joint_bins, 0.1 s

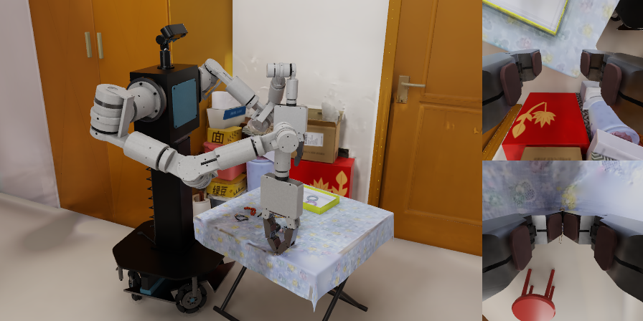R joints 163 -88 56 43 -145 109 -47, 592 -299 11, 1 0 -100, 92 -39 0, 14. L joints -137 -79 129 -113 -54 135 23, 457 340 111, 0 0 -100, -100 2 0, 71. Camera 946 -1676 873, -32 88 -34, 94 34 0

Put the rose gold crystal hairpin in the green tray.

128 128 128 128 128 128 128 33 128 128 128 128 128 128 128 177
